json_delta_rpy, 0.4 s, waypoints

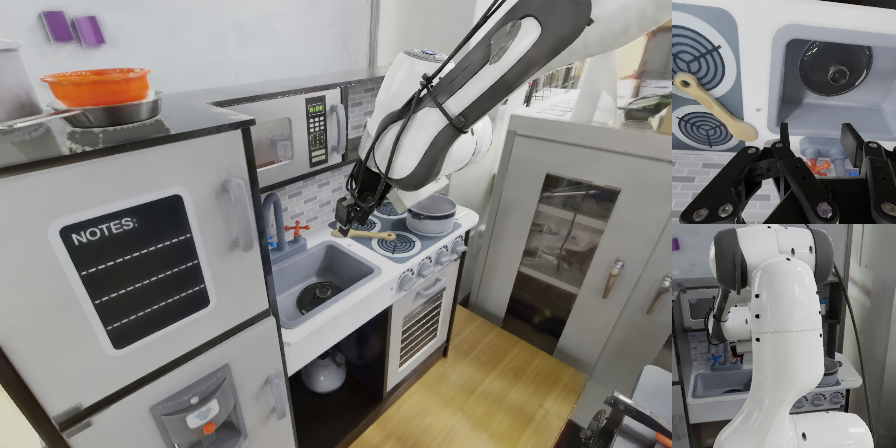R 680 17 107, 40 4 -92, -8 100 1, 50. Camera 238 455 458, 65 -58 -49, -68 -74 -3

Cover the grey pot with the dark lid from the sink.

{"arm": {"position": {"x": 9.1, "y": 57.2, "z": -67.7}, "rotation": {"roll": -1.0, "pitch": -0.4, "yaw": 2.0}}}
